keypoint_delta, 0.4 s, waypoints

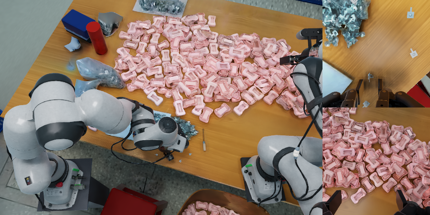R 527 817 589, -2 88 47, 100 0 4, 90. L 15 1212 326, -2 100 -3, 44 -2 -90, 28. Camera 1225, 0 90 43, 100 0 0

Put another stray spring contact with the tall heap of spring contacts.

L515499503502501512505499504
